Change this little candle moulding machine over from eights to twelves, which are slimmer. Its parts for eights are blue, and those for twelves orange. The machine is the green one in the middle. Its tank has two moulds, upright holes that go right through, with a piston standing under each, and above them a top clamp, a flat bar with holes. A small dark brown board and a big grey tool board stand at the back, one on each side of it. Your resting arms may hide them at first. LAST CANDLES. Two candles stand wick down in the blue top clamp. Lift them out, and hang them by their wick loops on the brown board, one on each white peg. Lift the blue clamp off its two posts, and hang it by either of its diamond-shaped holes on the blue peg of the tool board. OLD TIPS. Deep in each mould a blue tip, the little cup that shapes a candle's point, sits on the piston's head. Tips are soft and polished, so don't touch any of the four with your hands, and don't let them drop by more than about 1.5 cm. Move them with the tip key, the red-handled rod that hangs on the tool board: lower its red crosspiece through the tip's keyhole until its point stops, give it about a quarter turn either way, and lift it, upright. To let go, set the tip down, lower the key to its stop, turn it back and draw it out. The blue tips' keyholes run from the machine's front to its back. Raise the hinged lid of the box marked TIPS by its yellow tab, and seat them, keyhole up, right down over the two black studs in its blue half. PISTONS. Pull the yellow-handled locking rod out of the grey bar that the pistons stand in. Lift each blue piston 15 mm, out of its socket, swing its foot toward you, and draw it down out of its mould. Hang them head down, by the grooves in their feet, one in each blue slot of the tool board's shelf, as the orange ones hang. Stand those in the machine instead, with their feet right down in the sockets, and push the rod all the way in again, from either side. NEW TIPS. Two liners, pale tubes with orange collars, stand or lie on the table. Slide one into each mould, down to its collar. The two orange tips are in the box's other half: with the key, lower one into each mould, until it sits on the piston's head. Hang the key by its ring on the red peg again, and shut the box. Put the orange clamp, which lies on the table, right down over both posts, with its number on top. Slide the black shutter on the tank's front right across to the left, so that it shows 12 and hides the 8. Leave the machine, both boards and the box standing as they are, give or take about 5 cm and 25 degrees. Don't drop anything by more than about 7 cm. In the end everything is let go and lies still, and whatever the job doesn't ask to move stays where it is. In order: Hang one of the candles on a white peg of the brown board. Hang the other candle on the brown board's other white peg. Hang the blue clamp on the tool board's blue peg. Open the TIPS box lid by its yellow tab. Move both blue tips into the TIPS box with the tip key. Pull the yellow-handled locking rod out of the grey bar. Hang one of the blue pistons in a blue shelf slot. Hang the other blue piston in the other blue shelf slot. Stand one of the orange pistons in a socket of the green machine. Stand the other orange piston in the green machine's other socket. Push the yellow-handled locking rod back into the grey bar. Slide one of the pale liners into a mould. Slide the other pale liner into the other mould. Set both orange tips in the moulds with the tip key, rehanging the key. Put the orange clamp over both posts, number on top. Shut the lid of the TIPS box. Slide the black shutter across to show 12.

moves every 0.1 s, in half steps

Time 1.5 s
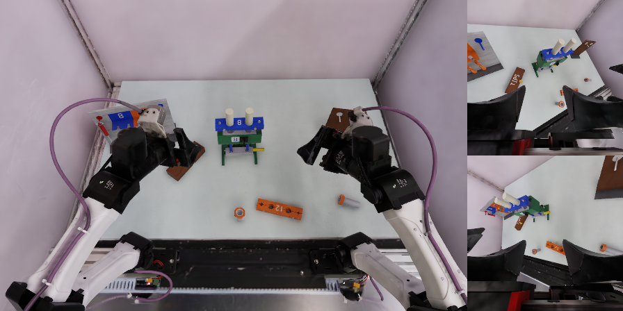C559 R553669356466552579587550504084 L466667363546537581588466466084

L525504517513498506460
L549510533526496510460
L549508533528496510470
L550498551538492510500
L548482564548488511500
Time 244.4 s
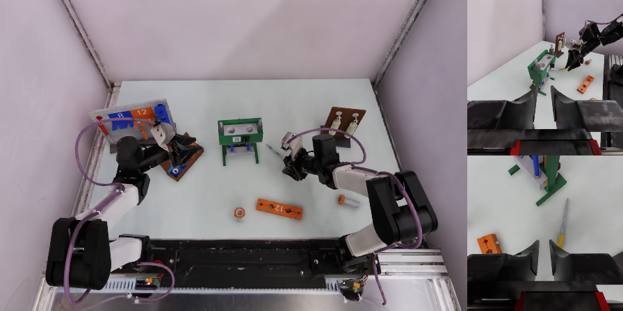C559 R541725374437559550560496580023 L472682374585501553553500415029

R441420553547562529500
R443416553547564531500
R447414552547566533500
R449416550547568533500
R452426544544568534500
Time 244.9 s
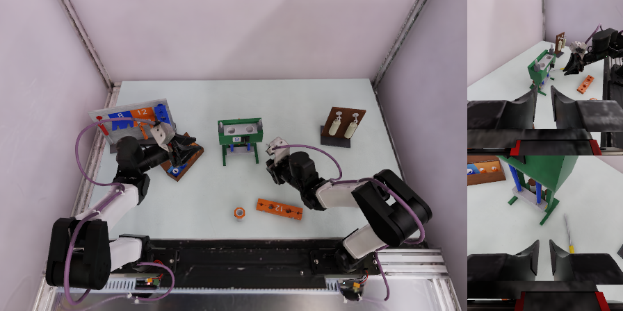C559 R528722375450544575580489559023 L472682374585501553553500415029

R455432539542568534500
R457428535542568536500
R459424535544570538500
R453416535545570542500
R448414544547566544500
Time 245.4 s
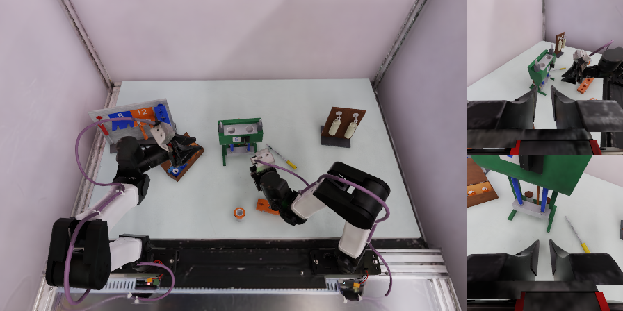C559 R518723375473528592594486532023 L472682374585501553553500415029

R450422546543562544500
R470432541534550539500
R486446539525538533500
R495454535521526529500
R491464536516518526500
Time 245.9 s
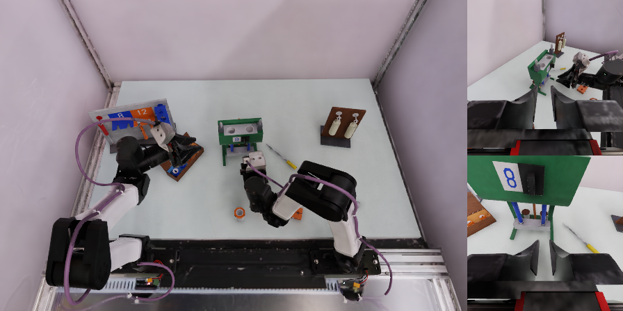C559 R514721379491514599599492511023 L472682374585501553553500415029

R488468530513512522500
R486468528513510520500
R487464532513508520500
R487468534513508518500
R489472534511508517500
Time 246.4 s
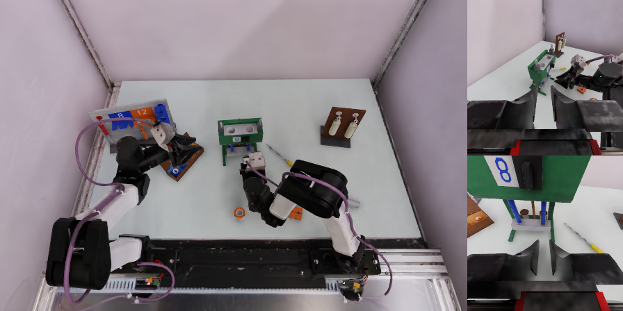C559 R514724381492512599599493508023 L472682374585501553553500415029

R487472534511506517500
R484468529511504517500
R483464525511504517500
R481462523511502517500
R481460521511502517500
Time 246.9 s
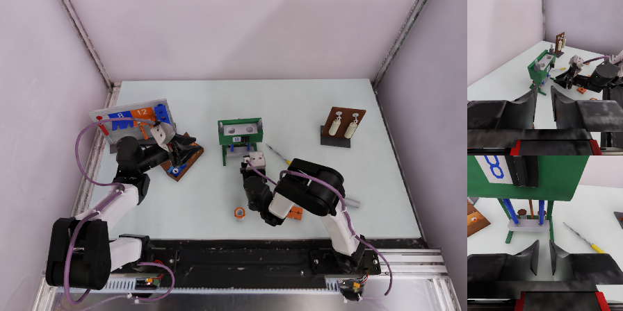C559 R514725382494512599600494507023 L472682374585501553553500415029

R481460521510502515500
R481462521510502515500
R485466518508502513500
R492478511505502509500
R499490504
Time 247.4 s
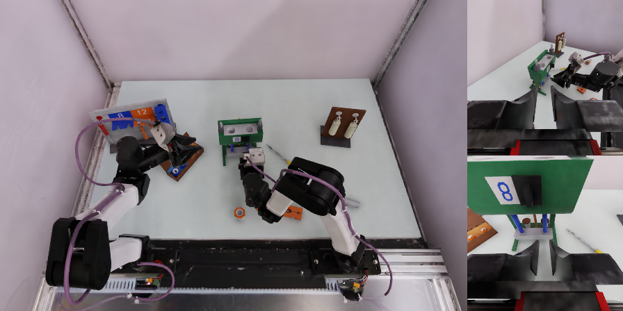C559 R512720385494507600600500506023 L472682374585501553553500415029

R500496500
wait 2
R502498514
R502498526500498500500
R502498526
R498504525
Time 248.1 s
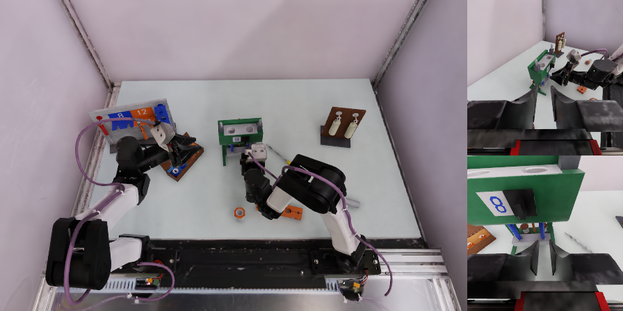C559 R513719388496506600600502504023 L472682374585501553553500415029

R492510517497494496500
R489512518497494496500
R494516513497494494500
R496520513497496492500
R496520511495496493500
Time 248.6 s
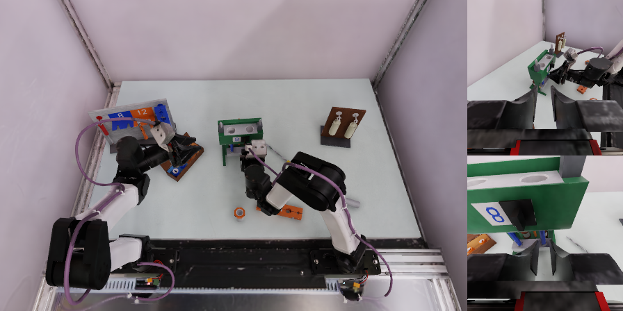C559 R513718392495505600600504505023 L472682374585501553553500415029

R494518515497496492500
R494516515497496492500
R498520510495496491500
R496520503495496491500
R498520498495496491500
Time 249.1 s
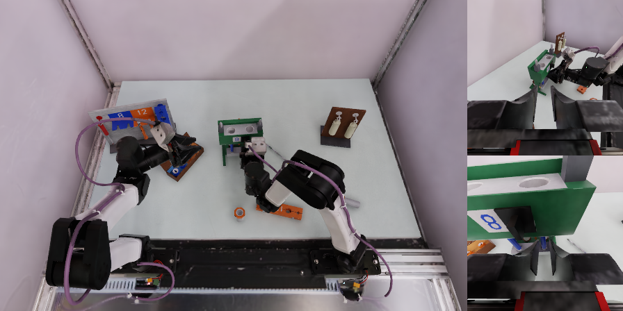C559 R512718394495505600600504505023 L472682374585501553553500415029

R498520498495496491500
R498518498495496491500
R498518498495496491500
R498518498495496493500
R500514498497498494500
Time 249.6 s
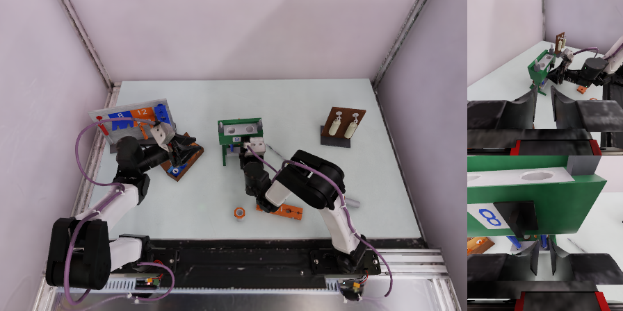C559 R512719394494506600600502506023 L472682374585501553553500415029

R500510500
hold
hold
hold
hold
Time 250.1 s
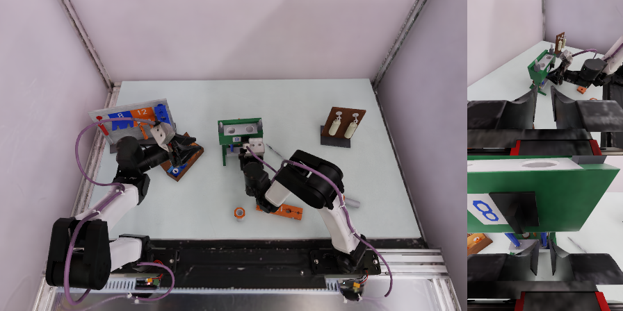C559 R512721394493507600600500507023 L472682374585501553553500415029

R500498500500500502477
R500498500500500502477
R500496500500500502486
R500496500500500502490
R500498500500500500490
R500498500500500502490
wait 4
R500492500
R500486500
R500482498
R502476500
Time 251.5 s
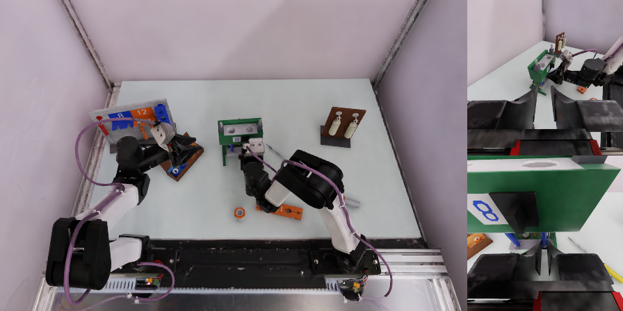C559 R512721394493507599600500507011 L472682374585501553553500415029

R502470500
R500464498
R500466498
R500470498
R500476498
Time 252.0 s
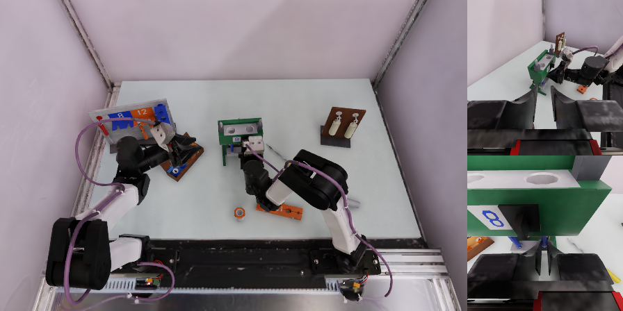C559 R512719394493508599600499507011 L472682374585501553553500415029

R500480498
R500478498
R500478498
R500484498
R502494498
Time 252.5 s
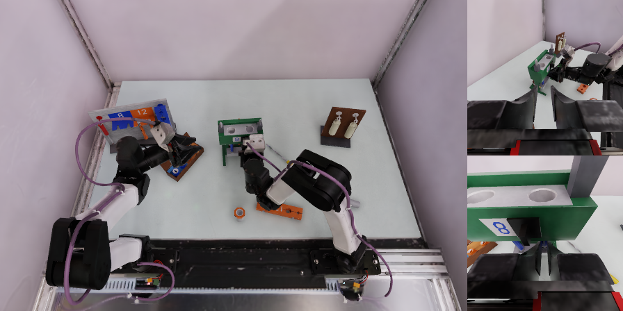C559 R511716394492507599600501507011 L472682374585501553553500415029

R502504498
R502508498
R502508498
R502508498
R504506497
R504506497
R504506499
R504506499
R504506499
R502506498
R502504498
R500504500
hold
R502504498493500497490
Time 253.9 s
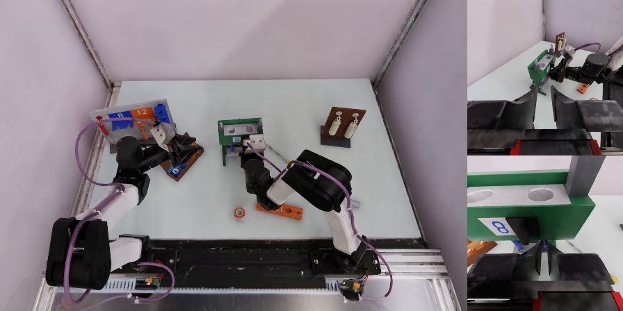C559 R512716394493507599600501507011 L472682374585501553553500415029

R501504494487500496490
R500502490481500497490
R499492490480500499490
R499494490478500499490
R497496490478498499490
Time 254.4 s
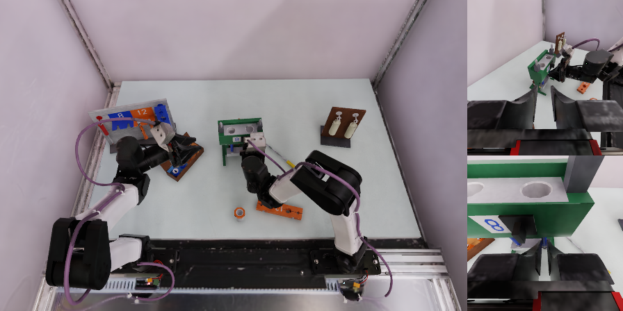C559 R513717392494518598600499506011 L472682374585501553553500415029

R491496491478498499490
R491494493476498500490
R491494495482498501490
R492492499488498502490
R490488501494498503490
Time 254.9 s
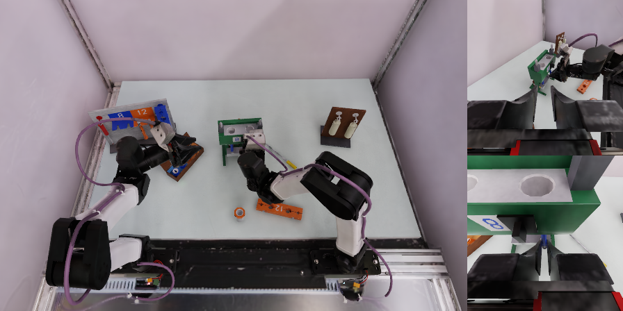C559 R513718390494528596600499507011 L472682374585501553553500415029

R490486503
R490492503
R490498501496498503490
R490504501494498503490
R490510500492498503490
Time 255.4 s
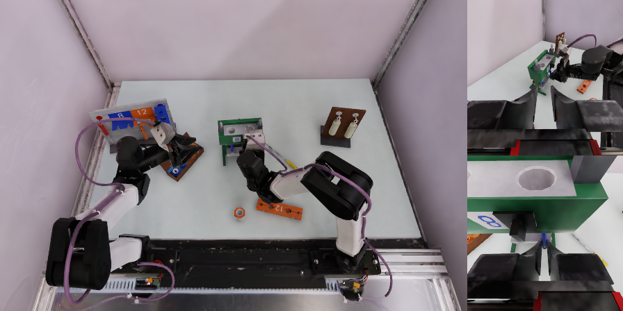C559 R513719389494531595600499507011 L472682374585501553553500415029

R492514499492498501490
R492518499492500501490
R494522499492500499490
R493528497492500499490
R493526497492498499490
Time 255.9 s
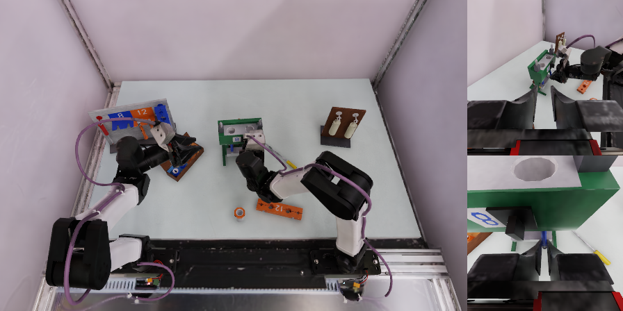C559 R513721389493533594600501507011 L472682374585501553553500415029

R494524499493498497490
R496524499493498497490
R496522501495498497490
R497518490
R495516481502498498490
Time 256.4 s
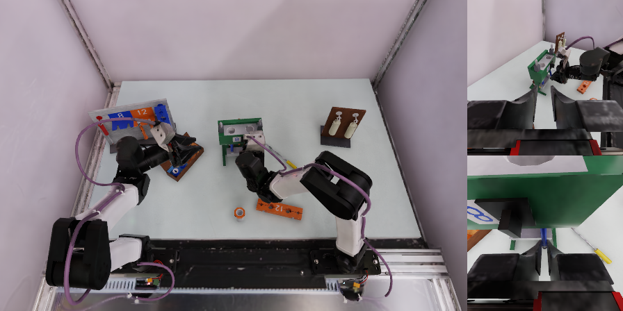C559 R513722388494535593600501507011 L472682374585501553553500415029

R496514474
R501514478
R501510478506500499490
R503504481508502501490
R503502481509504503490
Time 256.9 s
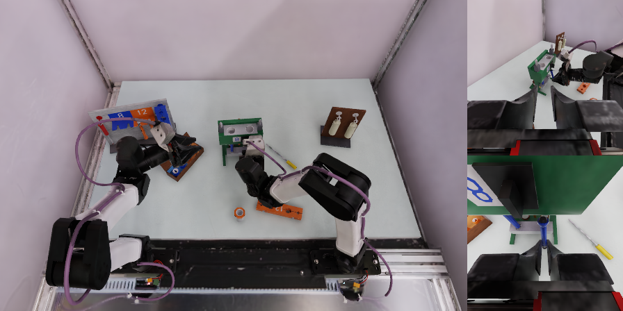C559 R513724385492535593600500508011 L472682374585501553553500415029

R503502479508504501490
R503498479509504503490
R506498485509504503490
R507498491506504501490
R504494497507504503490
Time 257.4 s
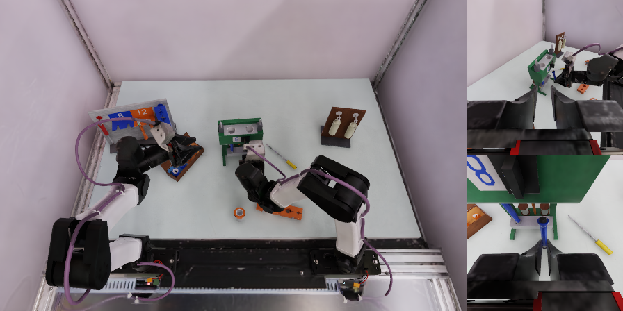C559 R513725382492534594600499508011 L472682374585501553553500415029

R502494498507504503490
R502494498507504503490
R502496498504502501490
R504500497
R504502497
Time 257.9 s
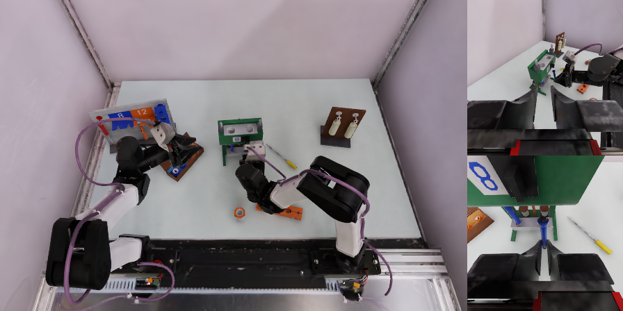C559 R513724382493532595600501507011 L472682374585501553553500415029

R502502498
hold
hold
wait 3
R502502471 L507492495515502504500
R504502445500500502490 L516486487531504507500
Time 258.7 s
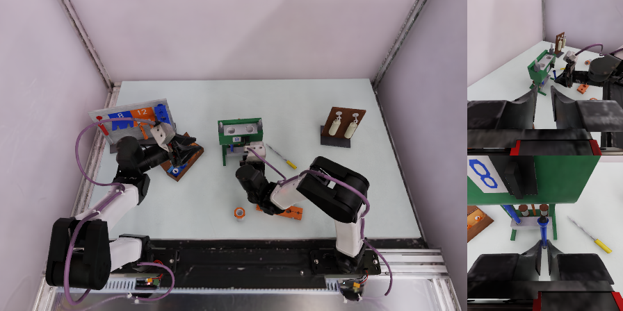C559 R513724381493531595600500507011 L472682374585500553553500415029

R514478429491496507490 L522482483542504510500
R520444432484496515490 L520478483548504511500
R522418456483498521490 L513474490546502509500
R523412462477496524490 L511472494546500509500
R528438455466490517490 L513474492546500509500
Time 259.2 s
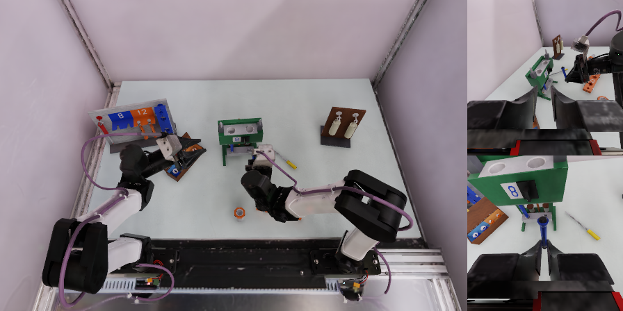C559 R515713369487535593599510510011 L477679370588494548548523415029

R529464453461486510490 L513478492542500510500
R526458456456484515490 L513476490548500509500
R514446459452482519490 L515472490552500510500
R501438464449480524490 L518470485556502512500
R491432465448478528490 L520470487559502513500
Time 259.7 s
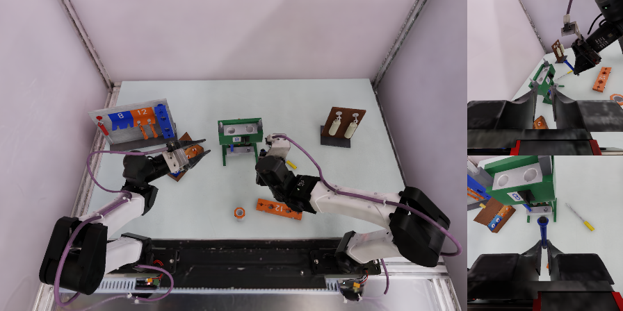C559 R519702364476552582596524513011 L481675367590487542543548423029

R484442464446476528490 L518472487561502513500
R482450462444474529490 L518476487559502513500
R476452463444472529490 L520480487559502513500
R472446464444472533490 L522482487557502514500
R468442462445472535490 L522482485557504514500
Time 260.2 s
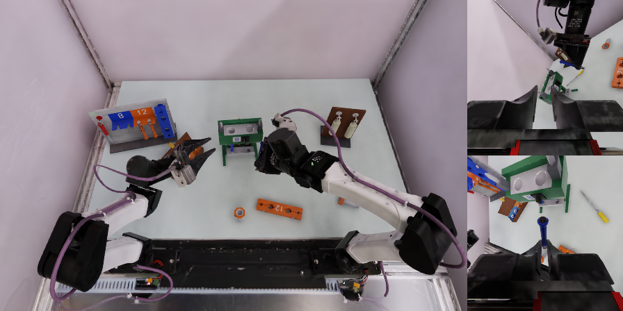C559 R518693363461565565590541514011 L485671365592481534537572441029

R466446463443470535490 L522484485557504514500
R466446461442470533490 L524484484557504514500
R466442461443472535490 L526484482557506516500
R467436458445472537490 L545482489548504513500
R469432458445472537490 L561478499538504508500
